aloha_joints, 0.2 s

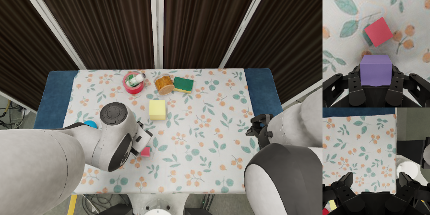R joints 0 -41 1 -155 0 113 45, 326 -245 306, -1 -1 -100, -100 -2 1, 85. L joints -27 12 8 -153 -4 165 62, 395 121 36, 0 1 -100, -84 55 1, 47. Camera 242 -17 773, 39 3 -92, 5 -100 -2
[-0.470, 0.216, 0.134, -2.663, -0.063, 2.872, 1.088, 0.55, 0.007, -0.713, 0.012, -2.698, -0.005, 1.973, 0.786, 1.00]

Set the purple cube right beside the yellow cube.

[-0.464, 0.176, 0.132, -2.674, -0.066, 2.846, 1.103, 0.08, 0.007, -0.713, 0.012, -2.698, -0.005, 1.973, 0.786, 1.00]
